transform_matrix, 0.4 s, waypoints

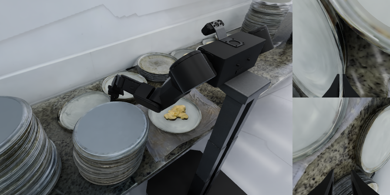R 393 -81 145, 41 38 -83, 61 56 56, 25. L 539 287 80, 18 40 -90, -39 -81 -44, 4. Camera -329 640 892, 61 -45 -66, -59 -80 0
right matrix: -0.677 0.612 0.409 0.393 0.736 0.559 0.382 -0.081 0.005 0.560 -0.829 0.145; gripper: 0.025
left matrix: 0.903 -0.390 0.178 0.539 -0.429 -0.809 0.402 0.287 -0.013 -0.439 -0.898 0.080; gripper: 0.004

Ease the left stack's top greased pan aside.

right matrix: -0.677 0.611 0.410 0.393 0.736 0.559 0.382 -0.081 0.004 0.560 -0.828 0.145
left matrix: 0.852 -0.464 0.243 0.510 -0.524 -0.756 0.393 0.234 0.001 -0.462 -0.887 0.111; gripper: 0.000
